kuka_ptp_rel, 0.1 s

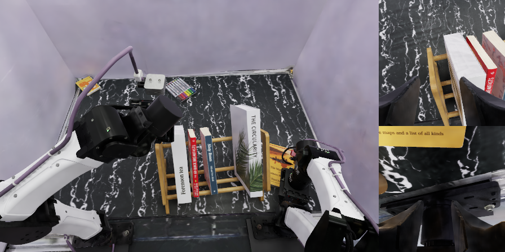R joints -18 59 32 -68 1 4, 72 -328 49, -7 0 -100, -37 -93 3, 34. L joints -64 81 103 -74 -43 -41, 217 84 338, 81 -10 -58, -12 -99 0, 50. Camera -119 4 830, 56 -1 -83, -4 -100 -2

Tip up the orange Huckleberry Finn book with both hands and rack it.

R: PTP_REL {A1 0.03, A2 -0.17, A3 -0.06, A4 -0.09, A5 0.00, A6 -0.02}
R: GRIP(33.0)
L: GRIP(48.9)
